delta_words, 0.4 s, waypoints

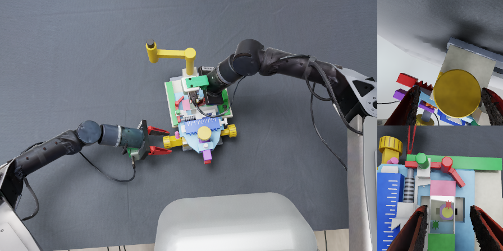R 27 887 326, -50 86 -10, -21 -1 98, 39. L -64 962 210, 88 47 -1, -17 34 93, 61. Camera 1035, 0 97 26, 100 0 0

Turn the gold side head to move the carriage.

R right 0 close 1 L right 2 down 6 near 1 tipaway 0 open 1
